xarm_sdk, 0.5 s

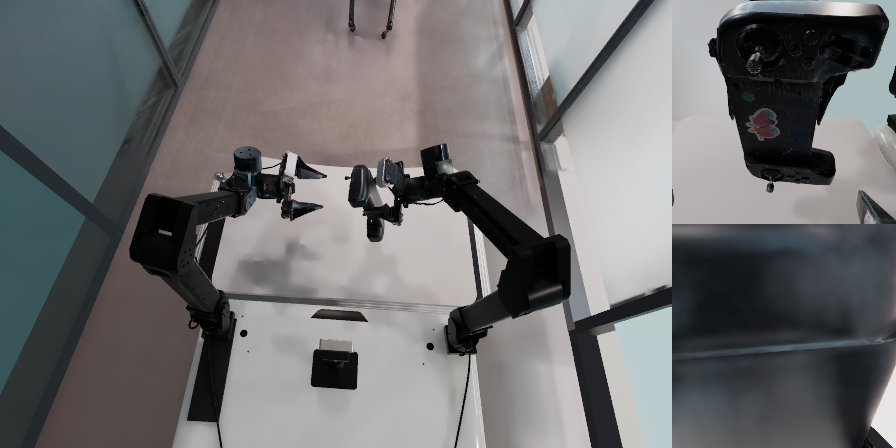R 299 -61 177, 9 86 -49, 100 -10 1, 79. L 300 64 190, -1 -100 -6, -100 1 2, 87. Camera -174 5 920, 47 2 -88, 6 -100 1
right.set_servo_cartesian([298.7, -60.6, 177.1, 178.8, -60.4, 85.6])
right.set_gripper_position(765)
left.set_servo_cartesian([300.0, 64.2, 189.8, 160.4, -86.1, -71.0])
left.set_gripper_position(844)

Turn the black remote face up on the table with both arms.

right.set_servo_cartesian([298.2, -18.3, 209.4, 199.7, -85.9, 69.5])
right.set_gripper_position(374)
left.set_servo_cartesian([300.0, 64.2, 189.7, 159.9, -86.0, -70.4])
left.set_gripper_position(850)
